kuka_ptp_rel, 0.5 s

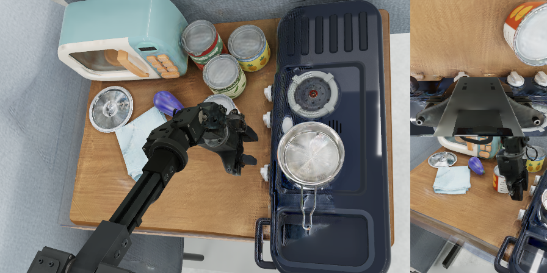R joints -9 17 19 -17 53 -89, 324 -89 65, 0 -25 -97, 100 0 1, 28. Camera 146 -253 742, 27 32 -91, 8 -95 -31

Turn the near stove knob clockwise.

PTP_REL {A1 -0.88, A2 2.01, A3 1.29, A4 -0.71, A5 -3.62, A6 -0.51}
GRIP(0.0)
